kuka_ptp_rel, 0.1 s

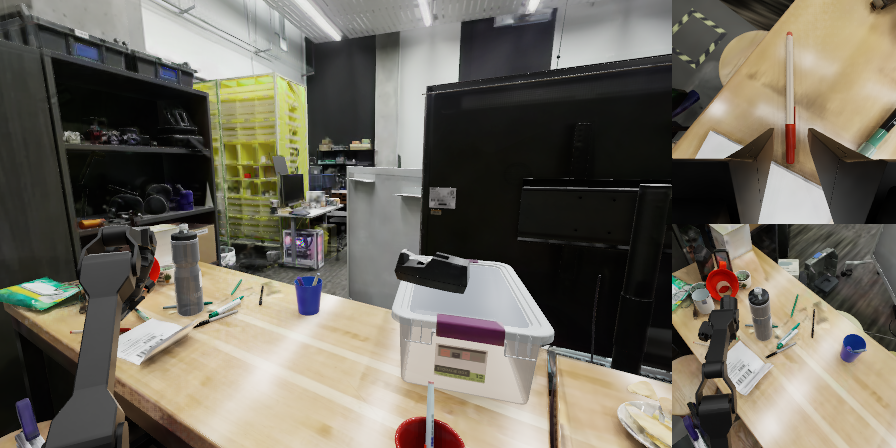R joints 55 142 127 -64 -24 -69, 246 470 35, -22 39 -89, 81 59 5, 30. Camera -113 -427 442, 83 52 -19, 53 -85 0

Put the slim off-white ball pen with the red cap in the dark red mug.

PTP_REL {A1 0.22, A2 0.51, A3 -0.30, A4 0.93, A5 0.03, A6 0.23}
GRIP(30.3)
